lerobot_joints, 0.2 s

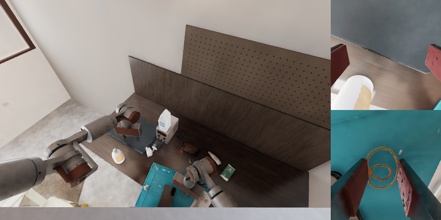R joints 104 -97 -116 -67 0 83 59, 277 -119 26, 0 0 -100, -54 -84 0, 29. L joints -125 -102 131 -36 -15 70 -29, 574 209 84, 1 0 -100, -12 -99 0, 78. Torso joints 364. Base. Camera 62 -1 981, 64 -1 -76, 0 -100 1
{"right_j1.pos": 104.2, "right_j2.pos": -96.9, "right_j3.pos": -115.9, "right_j4.pos": -67.0, "right_j5.pos": 0.0, "right_j6.pos": 82.8, "right_j7.pos": 59.1, "right_grip.pos": 34, "left_j1.pos": -124.8, "left_j2.pos": -102.2, "left_j3.pos": 130.9, "left_j4.pos": -35.6, "left_j5.pos": -14.6, "left_j6.pos": 69.7, "left_j7.pos": -28.8, "left_grip.pos": 93, "t1.pos": 363.9, "forward.pos": 0.0, "left.pos": 0.0, "turn_left.pos": 0.0}

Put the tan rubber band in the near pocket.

{"right_j1.pos": 104.0, "right_j2.pos": -97.1, "right_j3.pos": -115.9, "right_j4.pos": -69.5, "right_j5.pos": -0.3, "right_j6.pos": 85.2, "right_j7.pos": 59.1, "right_grip.pos": 30, "left_j1.pos": -124.8, "left_j2.pos": -102.2, "left_j3.pos": 130.9, "left_j4.pos": -35.6, "left_j5.pos": -14.6, "left_j6.pos": 69.7, "left_j7.pos": -28.8, "left_grip.pos": 92, "t1.pos": 363.9, "forward.pos": 0.0, "left.pos": 0.0, "turn_left.pos": 0.0}
